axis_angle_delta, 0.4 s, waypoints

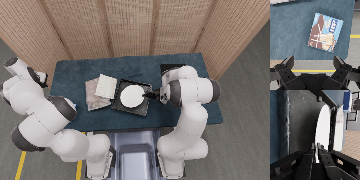R 434 -82 66, 11 83 -55, 7 54 84, 5. L 376 607 264, 0 0 -100, -100 -5 0, 85. Camera -126 -23 1209, 47 1 -88, -1 -100 -2

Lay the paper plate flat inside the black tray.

right position: 0.1 -0.1 0.1; rotation: 0.36 -0.57 -0.74 0.2; gripper: 0.0
left position: 0.0 0.0 0.0
